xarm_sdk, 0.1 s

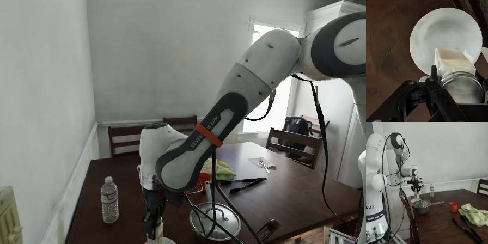R 533 241 127, 0 0 -100, -39 92 0, 44. Camera 175 569 590, 60 -77 -22, -78 -62 3
arm.set_servo_cartesian([532.6, 240.6, 126.7, -179.8, 0.1, -157.0])
arm.set_gripper_position(426)

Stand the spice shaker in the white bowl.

arm.set_servo_cartesian([527.0, 239.7, 107.5, -179.9, 0.2, -157.0])
arm.set_gripper_position(48)
